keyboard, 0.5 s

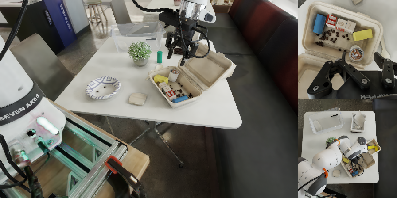R 110 329 565, -20 97 -11, -66 -5 75, 70. Camera 441, -1 70 71, 100 2 0

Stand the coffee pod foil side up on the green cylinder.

> d1 x1
